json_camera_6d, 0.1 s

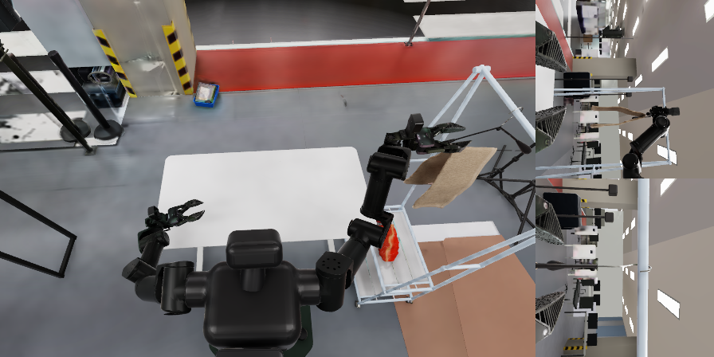R 686 -148 955, 98 -11 -18, 0 85 -53, 54. L -305 134 1301, 94 -33 -10, 24 83 -49, 40. Camera 1411, 0 -51 -86
{"right": {"position": [0.686, -0.148, 0.955], "rotation": [-0.206, -0.520, -0.829, -0.001, 0.848, -0.531], "gripper": 0.054}, "left": {"position": [-0.305, 0.134, 1.301], "rotation": [-0.249, -0.437, -0.864, 0.245, 0.835, -0.493], "gripper": 0.040}}

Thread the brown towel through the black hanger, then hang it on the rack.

{"right": {"position": [0.648, -0.145, 0.962], "rotation": [-0.244, -0.514, -0.823, 0.005, 0.847, -0.531], "gripper": 0.055}, "left": {"position": [-0.305, 0.135, 1.301], "rotation": [-0.248, -0.438, -0.864, 0.244, 0.835, -0.493], "gripper": 0.040}}
